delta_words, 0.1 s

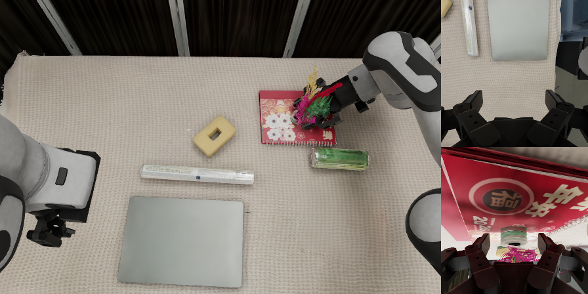R 230 819 416, -77 61 -21, 25 -2 -97, 66. L -253 551 108, -3 100 -1, -8 -1 -100, 85. Camera 855, 0 93 36, 100 0 0

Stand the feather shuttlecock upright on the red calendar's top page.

R right 3 close 1
